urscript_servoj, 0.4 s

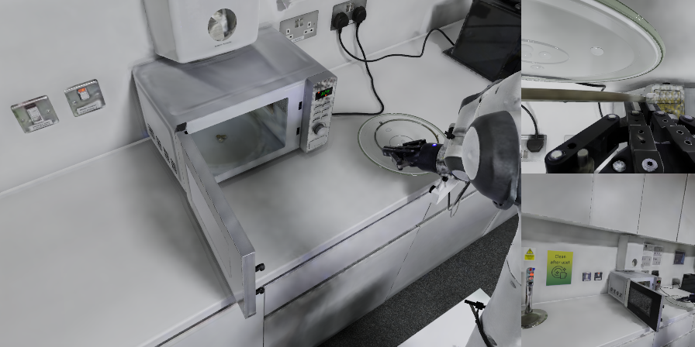R joints 8 12 -47 -138 110 127 -141, 534 -267 62, 88 17 -45, -21 98 -2, 6. Camera -6 468 869, 58 -35 -73, -52 -86 0
servoj([0.1339, 0.2033, -0.8243, -2.4141, 1.9183, 2.2119, -2.4595])
rq_move(237)

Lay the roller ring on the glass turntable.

servoj([0.0471, 0.3251, -0.7709, -2.3460, 1.9594, 2.1221, -2.4410])
rq_move(255)
